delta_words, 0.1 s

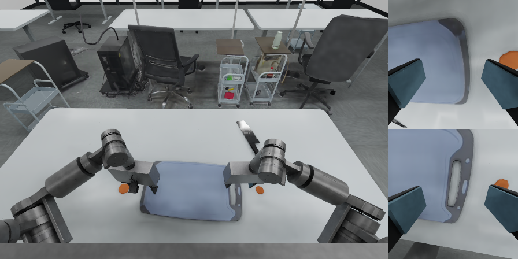R 165 643 328, -12 98 16, 99 11 7, 82. L -190 660 322, 13 99 -2, -97 13 22, 78. Base. Camera 729, 0 73 69, 100 0 0

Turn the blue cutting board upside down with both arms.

R left 1 down 10 near 6 tipnear 2 open 1 L right 1 down 8 near 1 tipaway 0 open 1 B500500500
